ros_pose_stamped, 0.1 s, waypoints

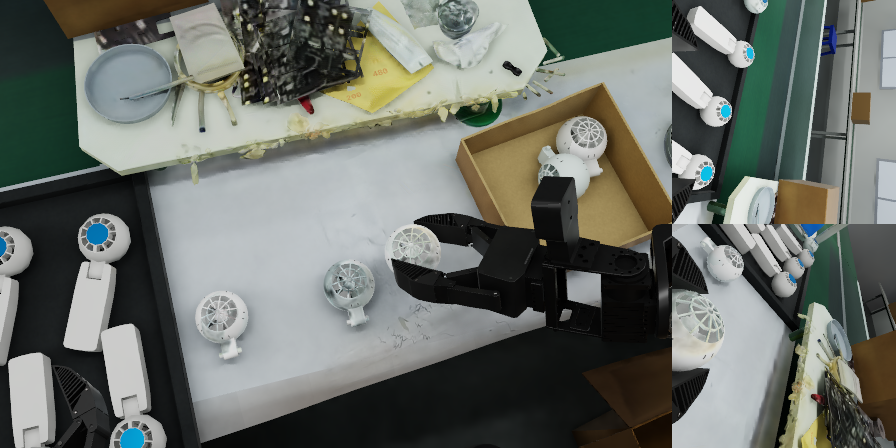R 360 -181 110, 77 48 -41, 35 -86 -37, 60. L 474 224 200, 94 -14 -30, -14 -99 2, 94. Camera 233 21 889, 24 -19 -95, -61 -79 0
right_pose: {position: {x: 0.3596, y: -0.1806, z: 0.1102}, orientation: {x: -0.838, y: -0.061, z: -0.480, w: 0.253}}
right_gripper: {position: 0.0602}
left_pose: {position: {x: 0.4741, y: 0.2240, z: 0.2001}, orientation: {x: 0.805, y: -0.053, z: 0.590, w: 0.049}}
left_gripper: {position: 0.0944}

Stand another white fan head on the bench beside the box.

right_pose: {position: {x: 0.3589, y: -0.1798, z: 0.0932}, orientation: {x: -0.838, y: -0.065, z: -0.479, w: 0.254}}
right_gripper: {position: 0.0479}
